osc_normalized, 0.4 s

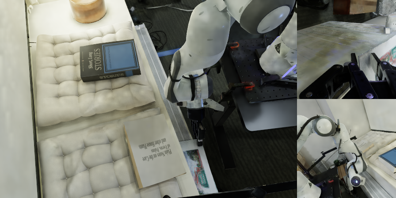R 328 219 -204, -3 77 -64, -3 64 77, 26. Camera 589 486 749, -6 -47 -88, -99 13 0

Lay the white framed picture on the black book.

[0.016, -0.025, 0.232, 0.222, 0.031, 0.064, 0.99]
